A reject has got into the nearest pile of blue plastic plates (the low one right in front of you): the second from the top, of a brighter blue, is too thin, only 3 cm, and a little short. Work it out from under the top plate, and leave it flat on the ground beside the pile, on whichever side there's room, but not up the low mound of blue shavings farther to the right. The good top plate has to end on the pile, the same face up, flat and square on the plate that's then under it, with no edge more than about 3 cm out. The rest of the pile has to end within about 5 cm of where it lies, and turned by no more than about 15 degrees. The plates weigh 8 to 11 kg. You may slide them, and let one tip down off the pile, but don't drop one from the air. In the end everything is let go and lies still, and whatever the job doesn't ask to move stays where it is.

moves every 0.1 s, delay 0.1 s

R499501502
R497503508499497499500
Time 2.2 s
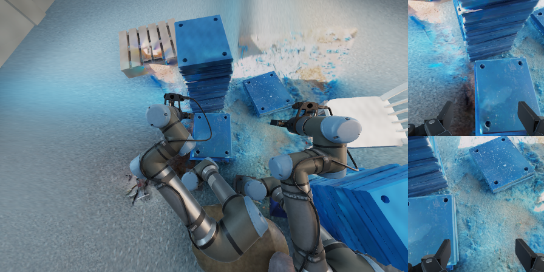C573 R592652317505588547599501488088 L456651331503587549600502490088

R494506518498494498500
R491510529496489497500
R488513538496487497500
R485519546495484496500
R482525552495481496500
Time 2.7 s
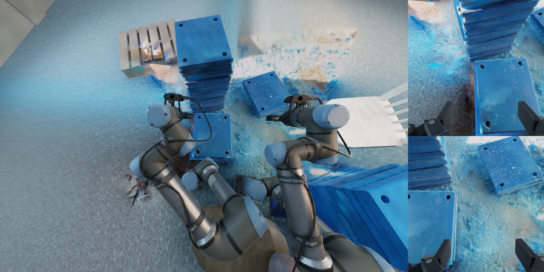C573 R588656328502590544600497501088 L456651331503587549600502490088

R481533558494478495500
R480540563494476495500
R479549566493475495500
R479557568493473496500
R479566567494472497500
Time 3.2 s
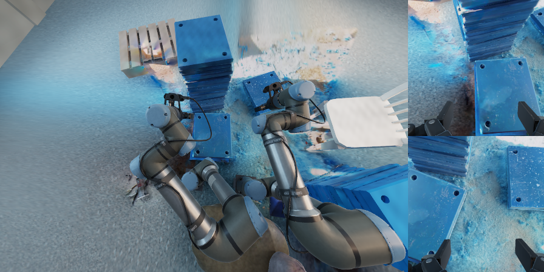C573 R579674355495594534593491537088 L456651331503587549600502490088

R480574566495471498500
R481582562495471499500
R482589557495471499500
R483594551495471500500
R484598544496471501500
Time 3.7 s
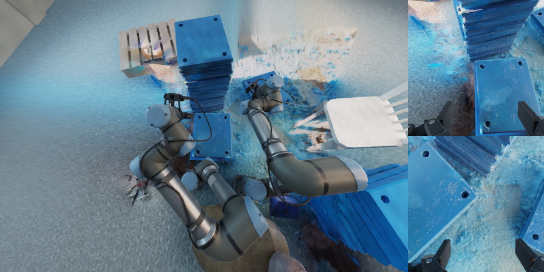C573 R570709382485596522567493574088 L456651331503587549600502490088

R487600537497472502500
R488600529498474502500
R490597522498476503500
R491593516498477503500
R493586509499479503500
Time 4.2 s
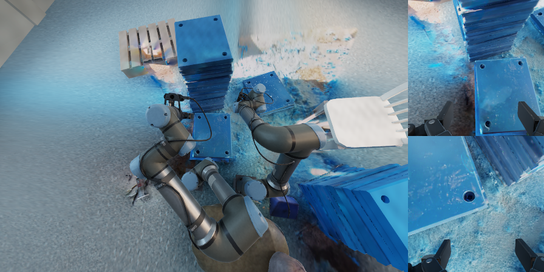C573 R564754397476597509531499595088 L456651331503587549600502490088

R494577505500482503500
R495567501500485503500
R497554500500488503500
R497541498500491502500
R499525499500495501500
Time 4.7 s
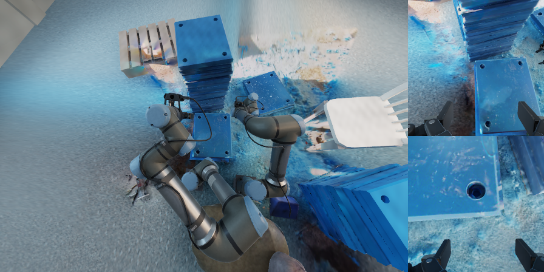C573 R561784398470595502506500600088 L456651331503587549600502490088

R499511499
R500503500
hold
hold
hold
R500503500500500500460
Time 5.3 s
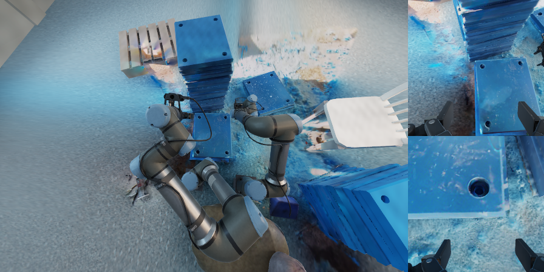C573 R561789398469595501503500600088 L456651331503587549600502490088

R500507500500500500460
R499511500500500500460
R499513500500500500460
R498513501500500500460
R499512501500500500460
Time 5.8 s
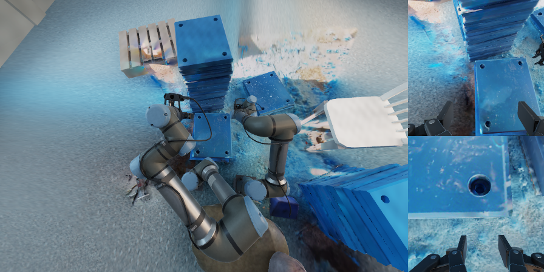C573 R561793398470595501502500600042 L456651331503587549600502490088

R499512501500500500464
R499512500500500500480
R499512500500500500493
R499512500
R499512501
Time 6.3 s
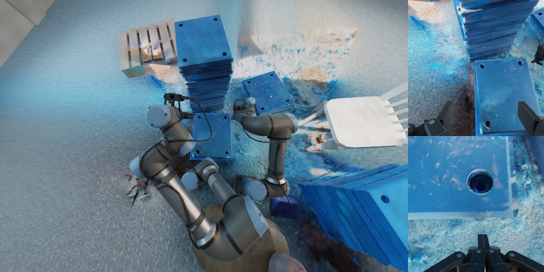C573 R561798398470595501502500600001 L456651331503587549600502490088

R499513501
R499513501
R499514500
R498514500
R498514500
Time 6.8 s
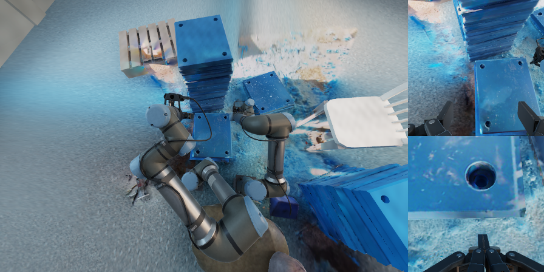C573 R560804398470595501502500600001 L456651331503587549600502490088

R498513501
R499513501
R498512501
R497511500
R495507501
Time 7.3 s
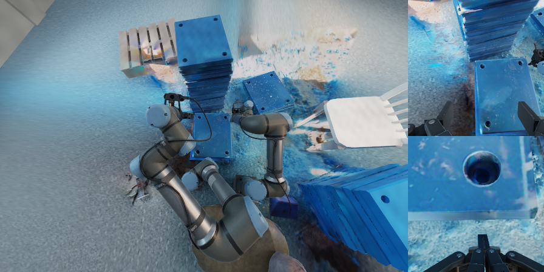C573 R560810398469595501502500600001 L456651331503587549600502490088

R494504501
R494501501
R494501501
R495501501
R495501501500499500500
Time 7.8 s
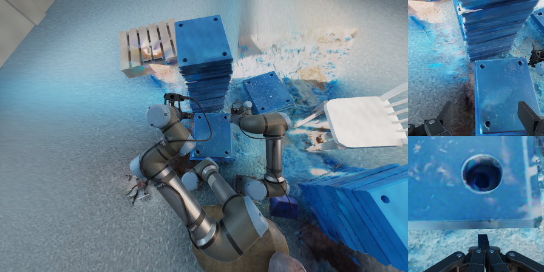C573 R557811398469595501502500600001 L456651331503587549600502490088

R496500502
R496500502
R496500502
R496500501500499501500
R495500502
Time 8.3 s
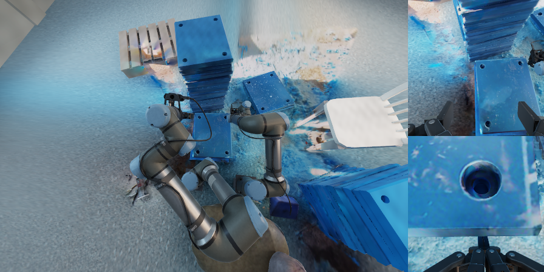C573 R556811399469595501501500600001 L456651331503587549600502490088

R495500501
R496500502
R496501501500499500500
R496501502
R495501501
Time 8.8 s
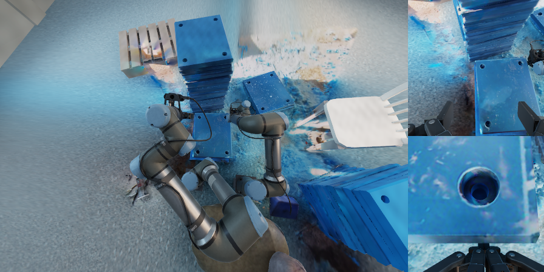C573 R554811399469595500500500600001 L456651331503587549600502490088

R495500502
R494499502501499500500
R493499502
R492499502
R492499502
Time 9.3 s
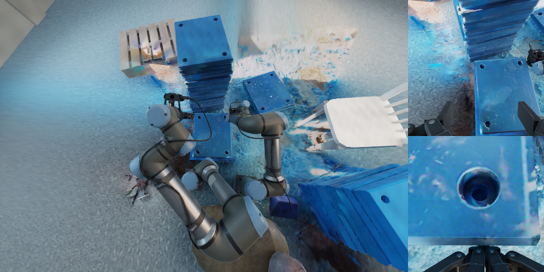C573 R553812400469595501499499600001 L456651331503587549600502490088

R492499502
R491499503500499501500
R490498503
R489498503501498501500
R488497502
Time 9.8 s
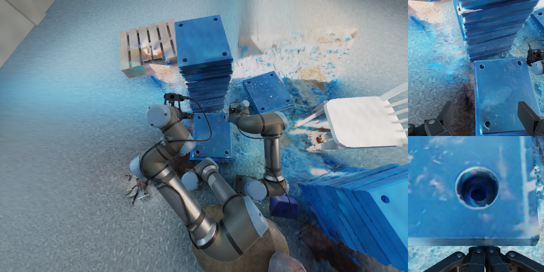C573 R553812400470595501499499600000 L456651331503587549600502490088

R487497503
R486497504
R482496505501497502500
R482496505501497502500
R485497504501498502500
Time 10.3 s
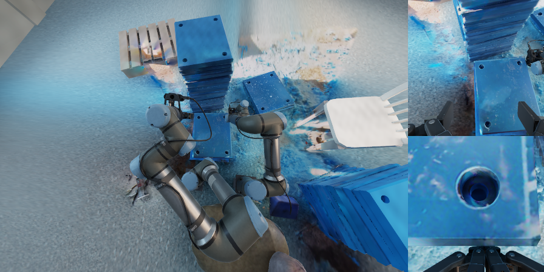C573 R552812400470596501498499600001 L456651331503587549600502490088

R482495506501498502500
R485497504
R482495507502499502500
R488497504
R484495507
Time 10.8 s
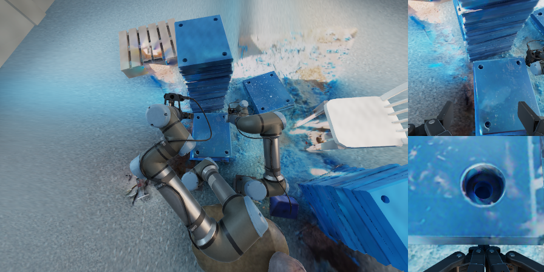C573 R550812401471596501497498600000 L456651331503587549600502490088

R488497504501498502500
R485495506
R487494504501498502500
R485492507501498502500
R488493504
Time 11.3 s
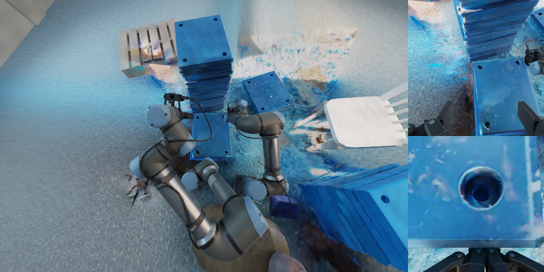C573 R549812401470596501496498600000 L456651331503587549600502490088

R488493504
R488493504
R487493505
R489494505502499503500
R500500500500500500500
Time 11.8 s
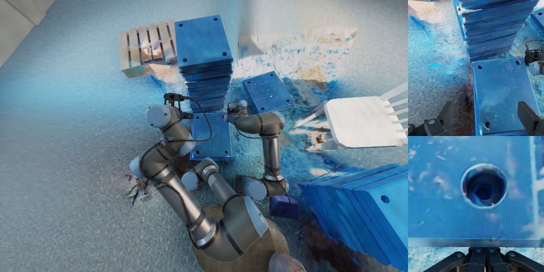C573 R549813401471596500495498600001 L456651331503587549600502490088

R500500500
R497498501
R498499501
hold
hold
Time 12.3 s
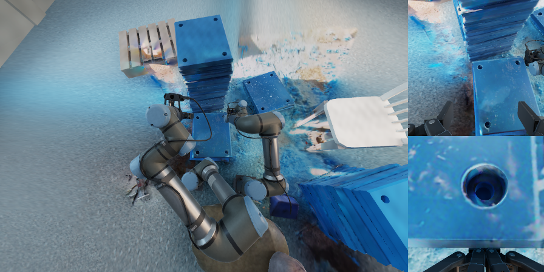C573 R549813401471596500495498600001 L456651331503587549600502490088

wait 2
R499498501
R498498501
R497498502
R496499502
R495499503501499501500
R493499502
R492499503
R491498503
R489499503501499501500
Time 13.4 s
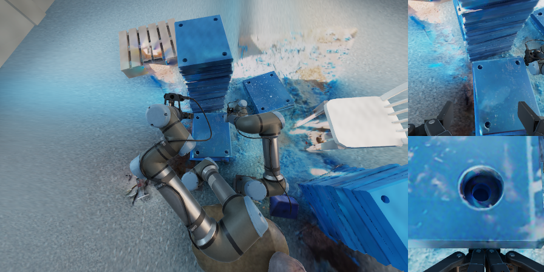C573 R549813402471596501495498600000 L456651331503587549600502490088

R489498502
R487498503502498501500
R487498503502498502500
R487498503501498502500
R487498502
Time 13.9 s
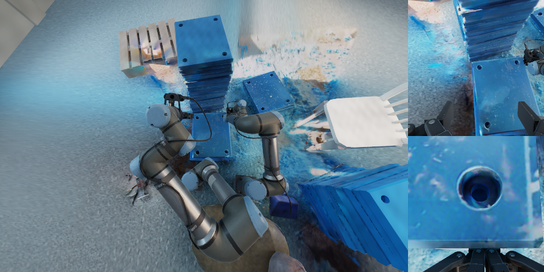C573 R547812403471596502495497600001 L456651331503587549600502490088

R486498504502498502500
R485498503502498502500
R484497505502498502500
R483497504502498502500
R481496506502498502500
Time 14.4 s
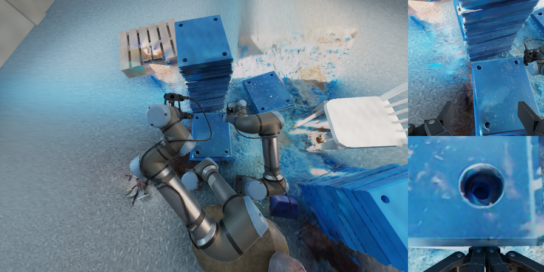C573 R547813403471596502494496600001 L456651331503587549600502490088

R485497503501498502500
R482496506502498503500
R485497503502498503500
R482496506502498503500
R485498503502498502500
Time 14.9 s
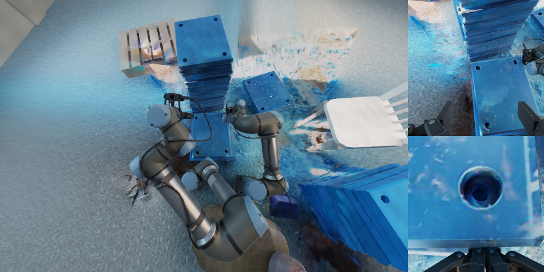C573 R545812404470595502493495600001 L456651331503587549600502490088

R482497506503498502500
R485497503502498502500
R484497504502498502500
R485498501501497502500
R483497504502497502500
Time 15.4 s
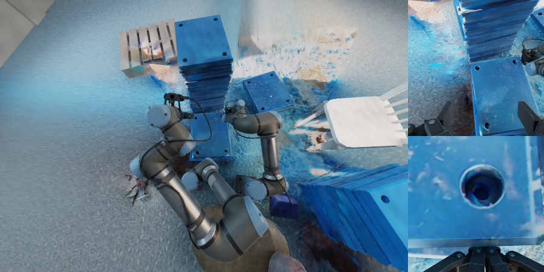C573 R543812405470595504492494599001 L456651331503587549600502490088

R485497503501497502500
R482497504502497502500
R485497503501498502500
R482496505502497503500
R485497503501497502500
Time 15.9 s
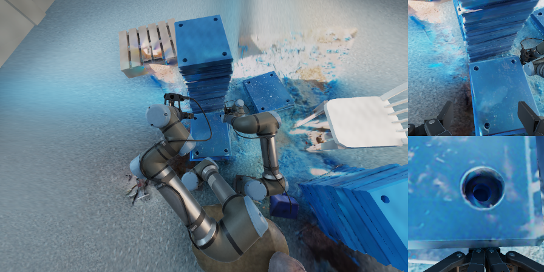C573 R541812405470595504490492599001 L456651331503587549600502490088

R484497504502497502500
R481497504502497502500
R482497504502497502500
R483498502501497502500
R480496504502497503500
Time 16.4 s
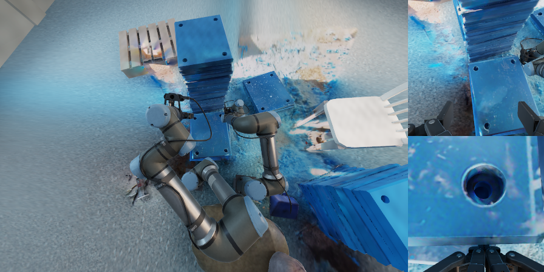C573 R540812406470595505489491599001 L456651331503587549600502490088

R485498502501498502500
R481497505502497502500
R500500500500500500500
R500500500
R505501497
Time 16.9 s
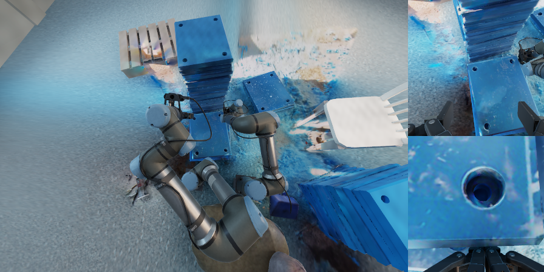C573 R538812407470595506488490599001 L456651331503587549600502490088

R503500498
hold
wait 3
R500499500
R499499500
R498499501
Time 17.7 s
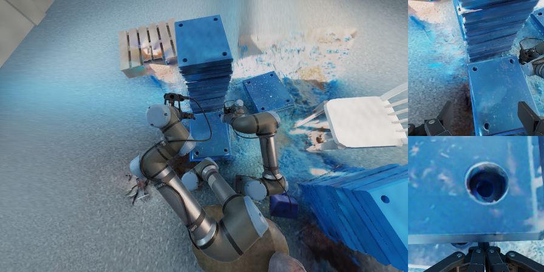C573 R539812406469595505488491599001 L456651331503587549600502490088

R497500501500499499500
R497500501
R497501501
R497501501501499500500
R496501501
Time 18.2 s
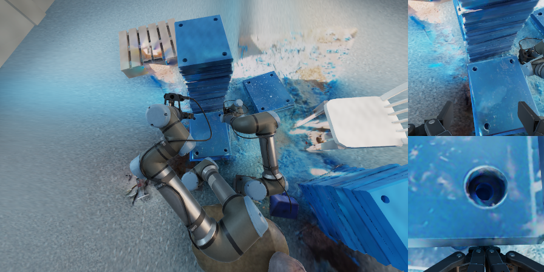C573 R538812407470595505488490599001 L456651331503587549600502490088

R496502500
R494502500
R493502500
R492502500500499501500
R491501500
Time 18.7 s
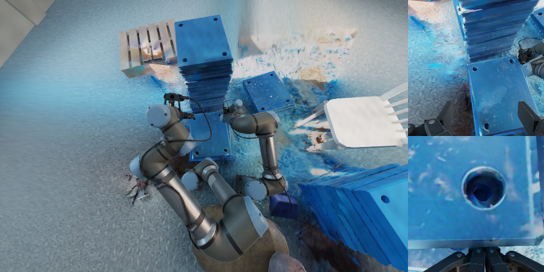C573 R538812407470595506487490599001 L456651331503587549600502490088

R490501500501498502500
R489500500
R488500500
R488500500
R487500500
R487500500500498501500
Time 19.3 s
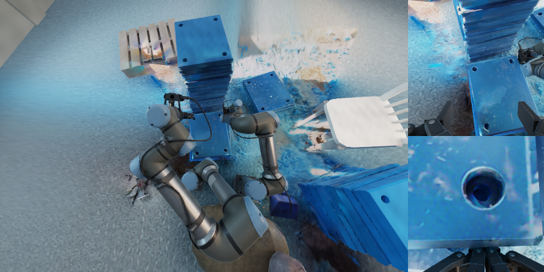C573 R538812408470595507487488598001 L456651331503587549600502490088

R483499501
R483500501501498502500
R484500500501498502500
R481500502501498502500
R485500500
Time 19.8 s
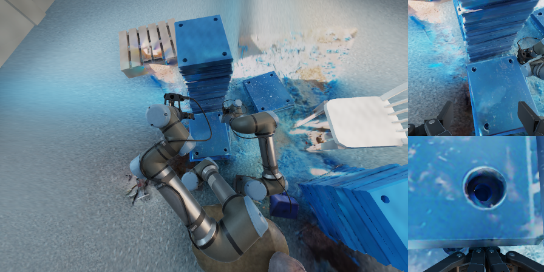C573 R536812408470595508486487598001 L456651331503587549600502490088

R484500501
R484500500500498502500
R482500502500498502500
R484500500501497502500
R481501502501497503500
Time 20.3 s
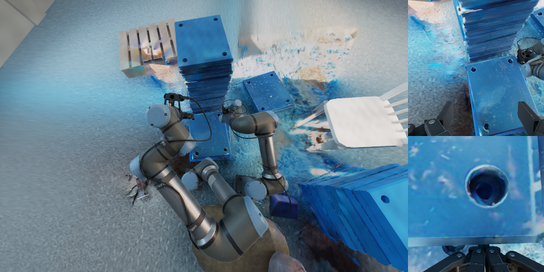C573 R535812408470595508485487598001 L456651331503587549600502490088

R484500499501497502500
R481501501501497502500
R484500499
R483501500501498502500
R484500499501498502500
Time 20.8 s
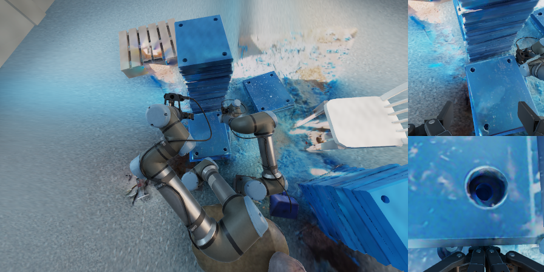C573 R533811409470595509483486598001 L456651331503587549600502490088

R483500500501498502500
R482500499500497502500
R481500501501497503500
R481500500500497502500
R479500501501497503500
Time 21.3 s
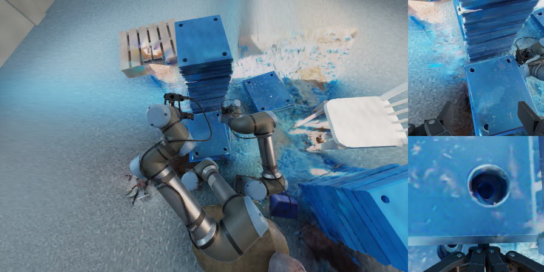C573 R532811409469595509482485597001 L456651331503587549600502490088

R485500499
R482500500
R484500499
R482500501501498502500
R486499499
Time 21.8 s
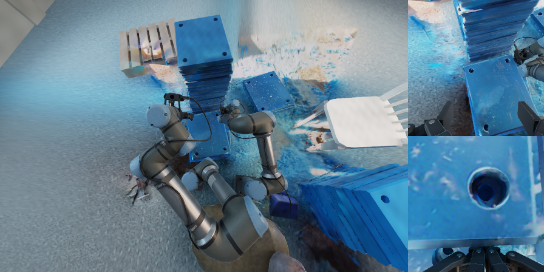C573 R530811410468594510481484597001 L456651331503587549600502490088

R484499501
R486499499
R484499500501498501500
R484499500501497502500
R482499501501498502500
